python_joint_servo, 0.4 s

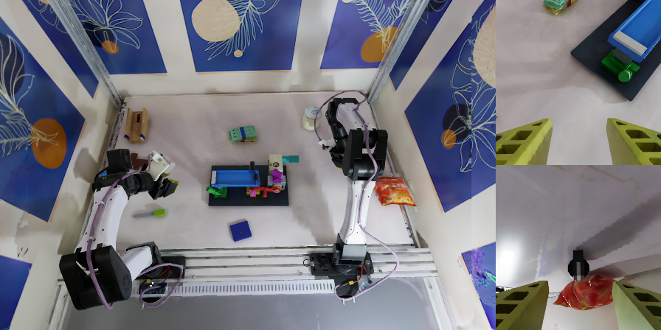R joints -2 131 108 -89 24 -40, 352 -395 56, -37 -39 -84, 68 -73 4, 51. L joints 11 62 43 -43 39 51, 259 248 143, 47 -55 -69, -76 -66 1, 44. Camera -169 -15 949, 51 1 -86, -2 -100 -2
right.servo_j([-0.043, 2.295, 1.883, -1.551, 0.427, -0.690])
right.gripper.move(0.051)
left.servo_j([0.197, 1.084, 0.749, -0.756, 0.687, 0.891])
left.gripper.move(0.044)

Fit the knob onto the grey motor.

right.servo_j([-0.042, 2.296, 1.889, -1.567, 0.447, -0.705])
left.gripper.move(0.045)
